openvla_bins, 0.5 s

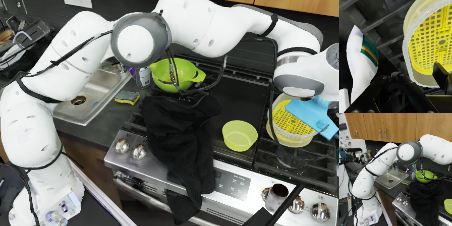R 475 17 867, 31 41 86, -62 -60 51, 44. Camera 816, 0 -75 -67

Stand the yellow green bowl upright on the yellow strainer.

81 131 115 135 146 178 127
